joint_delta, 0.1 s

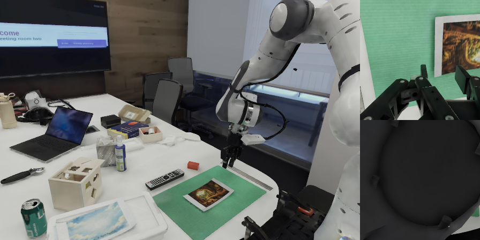R joints -29 42 4 -117 22 154 -45, 512 -213 107, 3 20 -98, 4 98 20, 43. Camera -35 570 662, 71 -62 -34, -65 -76 2

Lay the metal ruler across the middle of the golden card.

R524533451533470518524505
